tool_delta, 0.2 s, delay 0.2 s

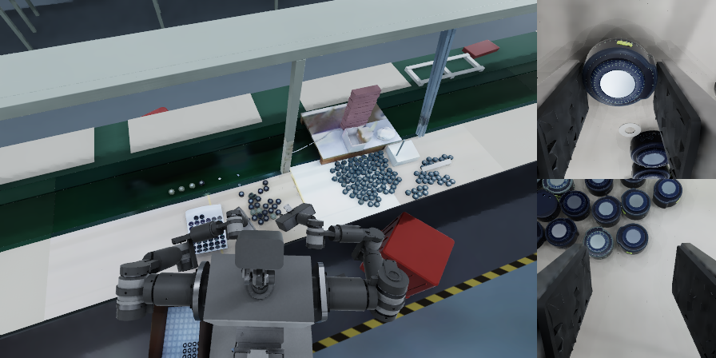R 94 1181 524, -31 82 48, 83 -1 55, 37. L -59 1260 469, 21 97 14, -55 -1 84, 30. Camera 1278, 1 86 52, 100 -1 0

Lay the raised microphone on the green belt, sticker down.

R500500500500500500499 L498502487500500500492
